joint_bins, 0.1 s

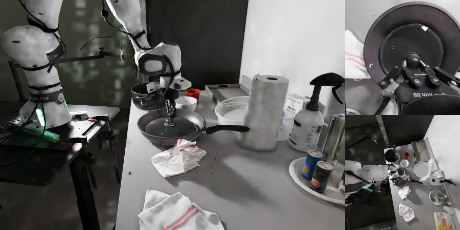R joints 9 28 5 -133 -9 160 4, 494 133 57, 0 0 -100, -32 95 0, 46. Camera 671 -777 503, -17 90 -41, 98 18 -1

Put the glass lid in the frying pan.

129 128 127 128 128 127 130 17
